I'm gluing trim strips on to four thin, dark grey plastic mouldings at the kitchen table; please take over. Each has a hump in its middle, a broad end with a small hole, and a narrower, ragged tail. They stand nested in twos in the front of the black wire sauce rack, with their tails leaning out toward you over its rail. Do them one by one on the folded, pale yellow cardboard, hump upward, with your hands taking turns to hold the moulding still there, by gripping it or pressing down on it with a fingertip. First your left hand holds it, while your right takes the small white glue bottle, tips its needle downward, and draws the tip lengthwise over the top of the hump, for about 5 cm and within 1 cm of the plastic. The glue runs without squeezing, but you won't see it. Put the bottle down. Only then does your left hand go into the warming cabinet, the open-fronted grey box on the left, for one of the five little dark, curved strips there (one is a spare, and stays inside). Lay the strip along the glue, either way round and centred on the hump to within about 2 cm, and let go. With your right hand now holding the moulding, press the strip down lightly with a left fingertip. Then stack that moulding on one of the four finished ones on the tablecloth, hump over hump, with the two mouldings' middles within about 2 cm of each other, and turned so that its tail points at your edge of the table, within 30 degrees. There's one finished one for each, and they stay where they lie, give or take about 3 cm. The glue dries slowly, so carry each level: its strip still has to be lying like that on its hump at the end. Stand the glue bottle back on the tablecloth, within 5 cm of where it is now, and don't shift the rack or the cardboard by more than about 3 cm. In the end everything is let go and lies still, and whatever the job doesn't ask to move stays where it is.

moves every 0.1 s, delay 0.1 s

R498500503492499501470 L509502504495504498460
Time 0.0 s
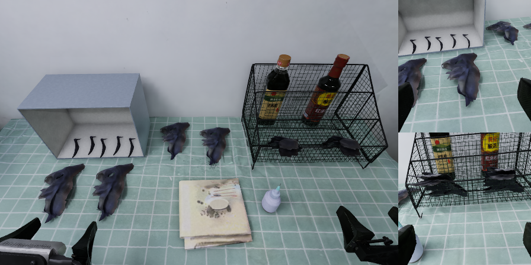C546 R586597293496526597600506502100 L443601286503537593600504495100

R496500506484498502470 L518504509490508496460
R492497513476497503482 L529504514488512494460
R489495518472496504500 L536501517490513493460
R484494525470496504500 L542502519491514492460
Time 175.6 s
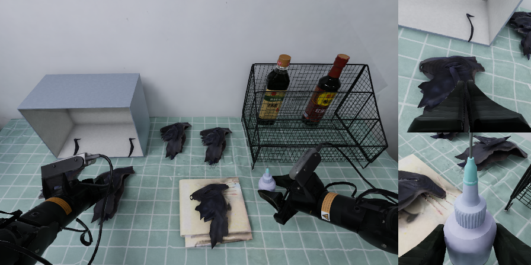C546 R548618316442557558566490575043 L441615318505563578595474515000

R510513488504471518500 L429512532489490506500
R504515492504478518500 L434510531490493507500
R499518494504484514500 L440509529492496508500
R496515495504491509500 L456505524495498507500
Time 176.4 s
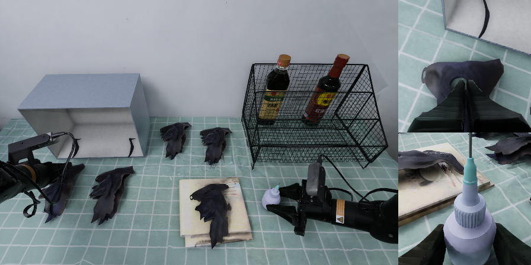C546 R552630314418542540542497591043 L405626330484579559593492536000

R497500497 L504490508504502500500
R497500497 L504489508504502500500
R497500497 L504489508504503500500
R498500497 L504490507504503500500
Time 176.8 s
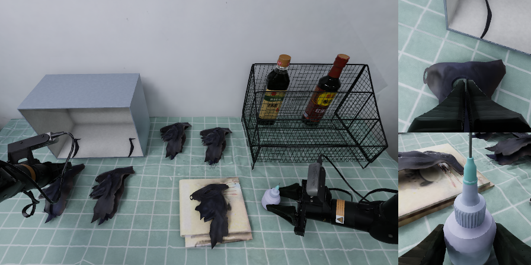C546 R552630314418541540542497591043 L405626330484579559593492536000

R498500498 L504491506504502500500
R499500498 L503493504503501500500
R499500498 L502495502
L501498501
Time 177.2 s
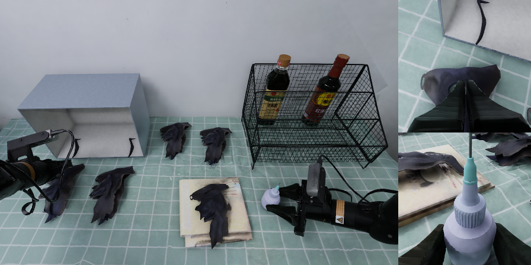C546 R552630314418541540542497591043 L405624331485577562593491534000

hold
hold
hold
hold
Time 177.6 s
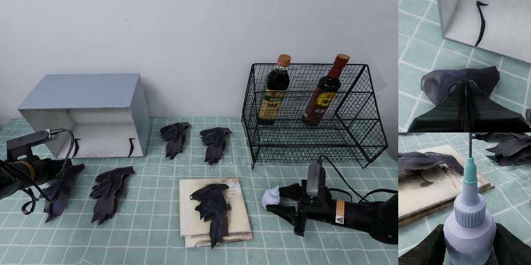C546 R552630314418541540542497591043 L405623331484577562593491534000

R499500499500499500522 L500501500500500500522
R499500499500499500522 L500501500500500500522
R500499500501500500514 L501501499500500500513
R501497502 L501501499
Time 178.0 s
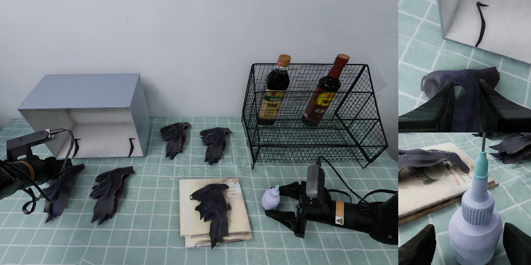C546 R552631313417542538541498591063 L405623332484577562593491534021

R501497502
R500497502
R500497502
R511489497500507501500 L501507512
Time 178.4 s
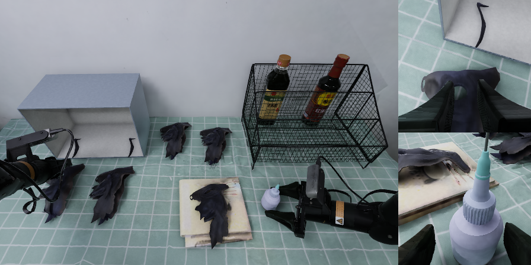C546 R552631313417542538540497591063 L405623332484577562593491535021

R522481492500513501500 L501512524
R528478489500517501500 L500517538
R527479489500517500500 L498519544
R517486493500511500500 L497518539
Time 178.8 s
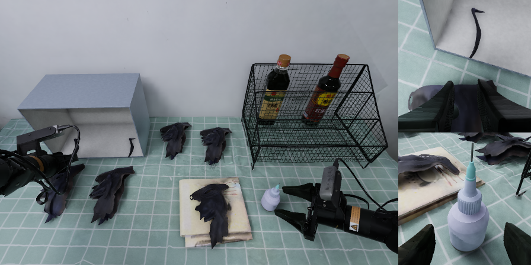C546 R558626311423541549552496586063 L406627340485576563594490534021

R508493496500506500500 L497516531
R503499498 L498511517
L498506507
L498504502
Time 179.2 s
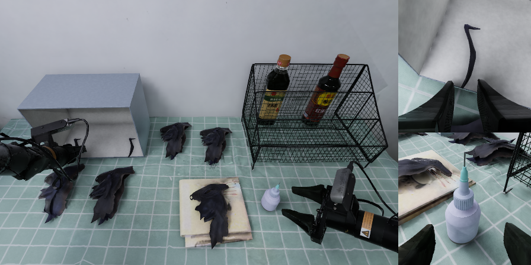C546 R561623310426541554557495582063 L405631349485576563594490534021

L498503501
L498503501
L498503500
L498502500
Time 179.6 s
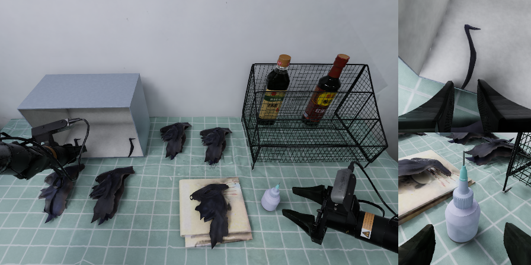C546 R561623310427541554558495582063 L405631349485576563594491534021

hold
hold
hold
hold
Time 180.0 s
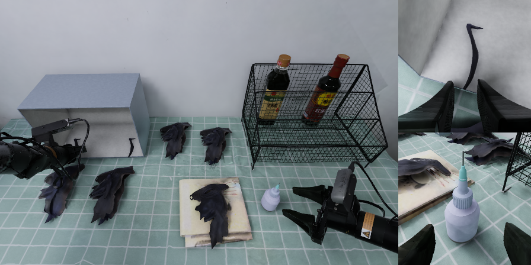C546 R561623310427541554558495581063 L405632349484577562593491535021

R500500500500500500460 L501502510
R500500500500500500460 L501505519
R500500500500500500460 L502507523
R500500500500500500469 L502508522
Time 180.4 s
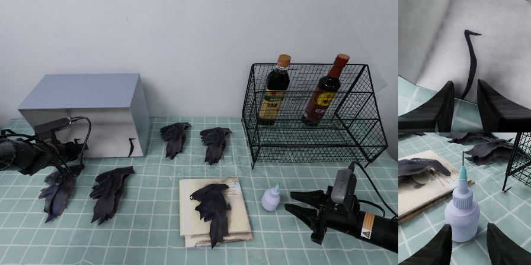C546 R561623310427541554558495581025 L405633353484577562593491534021

R500500500500500500482 L501510515
L500511510
L500508505
L501508500
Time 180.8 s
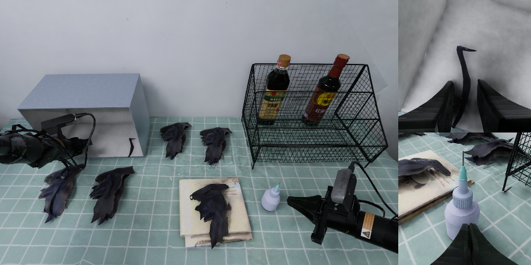C546 R561623310427541554558495581000 L404634359484576563594492534021

L502508498
L502508497
L502508497
L502508496
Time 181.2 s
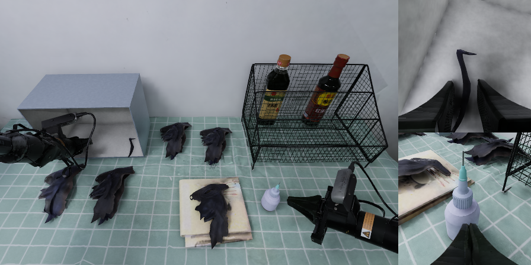C546 R562623310427541554558495581000 L404634360484576563594492534021

L502508497
L502508497
L502507497
L502507496
L501507496
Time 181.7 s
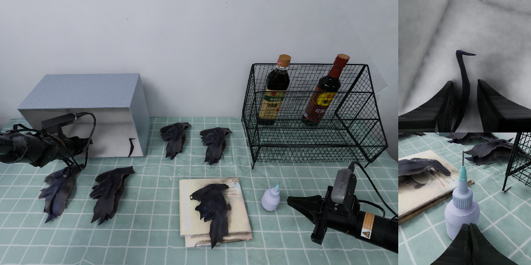C546 R562623310427541554558495581000 L404634360484576563594491534021

L501506496
L501506496
L501506496
L501506496
L501506496
L501506496
L501506496
R500500500500500500506 L501506496499501499495
L501506496499501499495
L501506496498500499492
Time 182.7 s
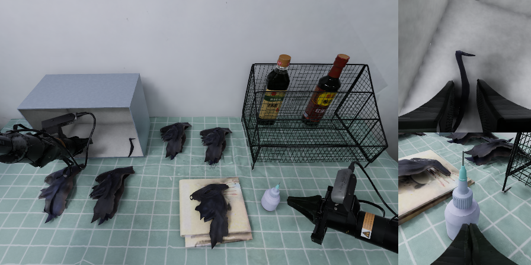C546 R562623310427541554558495581000 L404634360484575564594491534018

L501506495498500500493
L501506495498500500494
L501506496498500500495
L502506495498500500495
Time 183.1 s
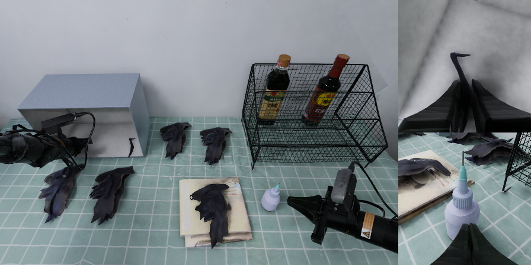C546 R562623310427541554558495581000 L404635360485575564594491534009

L502505496498500500495
L502505496498500500495
L502506495498500500495
L502494487498500500506
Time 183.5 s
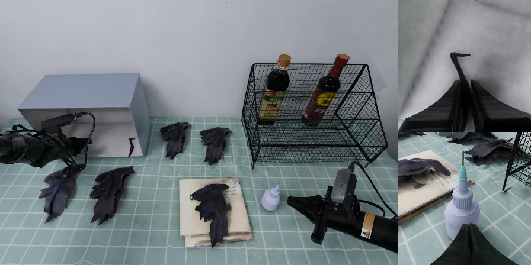C546 R562623310427541554558495581000 L404635360484575564594491534008

L502483479
L501473463498500501500
L498465454499500504500
L494462460501499507500
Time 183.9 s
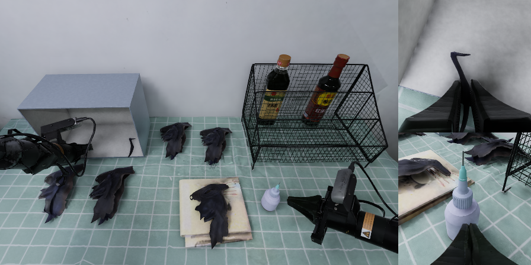C546 R562623310427541554558495581000 L408634350487579560594491533008

L492458472504498509500
L492458484505498510500
L493461489504498509500
L495463491504499507500
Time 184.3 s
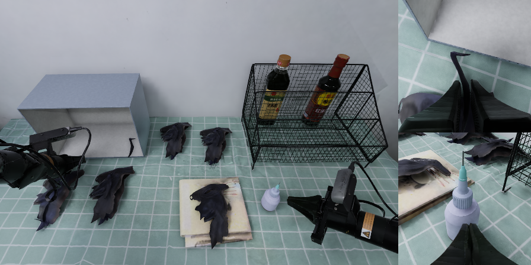C546 R562623310427541554558495581000 L408629337481582555594499534008

L497465491504499505500
L499466491506498504500
L498469498507499502500
L497472505508499502500
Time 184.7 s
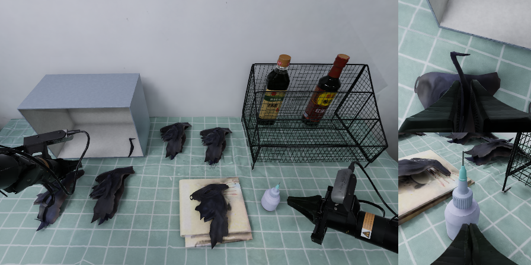C546 R562623310427541554558495581000 L408626330477582552593504535008

L496474510508500502500
L496475512508500502500
L496475511507500502500
L496475511508500502500
